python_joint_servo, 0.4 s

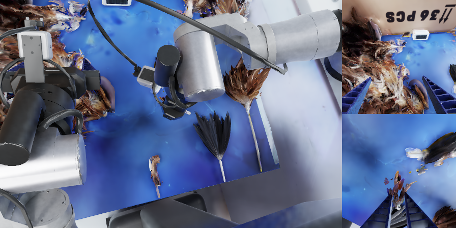R joints -91 -31 89 -94 -83 76 -56, 323 -45 65, 2 -5 -100, 77 -63 5, 25. L joints -8 9 7 -138 15 84 92, 437 215 185, 80 -14 -59, -16 -99 1, 103. Camera 182 160 711, 17 -27 -95, -26 -94 22
right.servo_j([-1.581, -0.550, 1.552, -1.640, -1.441, 1.321, -0.973])
right.gripper.move(0.025)
left.servo_j([-0.141, 0.153, 0.128, -2.402, 0.265, 1.462, 1.610])
left.gripper.move(0.103)

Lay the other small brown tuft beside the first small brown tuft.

right.servo_j([-1.537, -0.467, 1.493, -1.681, -1.429, 1.360, -0.667])
right.gripper.move(0.000)
